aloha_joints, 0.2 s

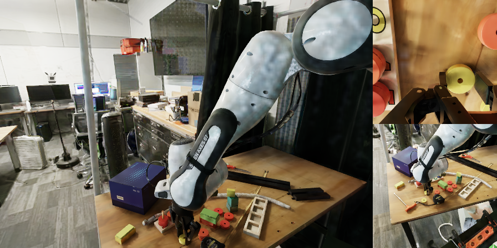R joints 12 28 0 -127 2 156 -77, 537 114 16, 1 0 -100, -100 6 -1, 35. Camera 136 456 551, 71 -65 -26, -68 -73 -3
[0.205, 0.495, 0.002, -2.215, 0.037, 2.717, -1.339, 0.43]

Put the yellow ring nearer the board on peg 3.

[0.194, 0.413, -0.012, -2.185, 0.028, 2.597, -1.353, 0.25]
